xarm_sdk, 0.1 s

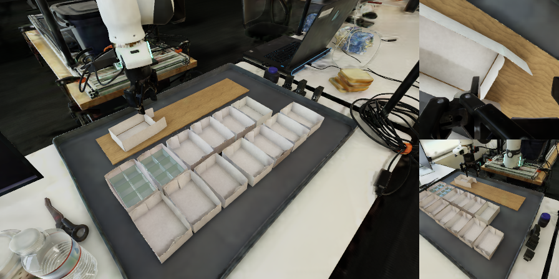R 374 -148 60, 1 1 -100, -52 86 0, 77. Camera 919 -362 469, -52 47 -72, 66 75 1
arm.set_servo_cartesian([374.1, -147.6, 59.9, 179.9, 0.9, -148.9])
arm.set_gripper_position(736)

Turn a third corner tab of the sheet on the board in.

arm.set_servo_cartesian([374.3, -151.4, 15.0, 180.0, -0.3, -148.5])
arm.set_gripper_position(741)
